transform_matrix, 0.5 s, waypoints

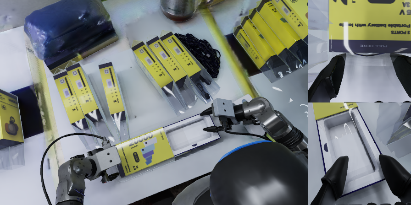R 192 -88 59, 20 78 -60, 94 -31 -10, 46. L 175 223 31, 1 -49 -87, -100 -4 1, 65. Camera 90 117 762, 29 -11 -95, -35 -94 0
right matrix: 0.266 0.944 0.195 0.192 0.546 -0.315 0.776 -0.088 0.794 -0.100 -0.599 0.059; gripper: 0.046
left matrix: 0.035 -0.999 0.010 0.175 -0.870 -0.036 -0.493 0.223 0.493 0.008 -0.870 0.031; gripper: 0.065

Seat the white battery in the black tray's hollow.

right matrix: 0.532 0.553 0.641 0.168 0.269 -0.828 0.491 -0.197 0.803 -0.089 -0.589 0.081; gripper: 0.068
left matrix: 0.035 -0.999 0.010 0.175 -0.870 -0.035 -0.492 0.223 0.493 0.009 -0.870 0.031; gripper: 0.066
